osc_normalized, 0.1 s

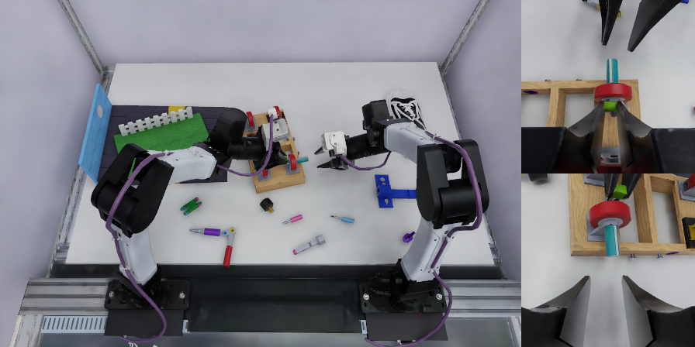R 347 -125 76, 2 88 -47, 93 16 33, 35. L 340 -27 98, 21 -91 -36, -97 -22 0, 13. Camera -181 12 955, 48 2 -88, 1 -100 -2

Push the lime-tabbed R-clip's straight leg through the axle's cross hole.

[0.007, 0.010, -0.002, 0.018, -0.017, 0.027, 0.17, 0.000, 0.000, 0.000, 0.000, 0.000, 0.000, 1.00]
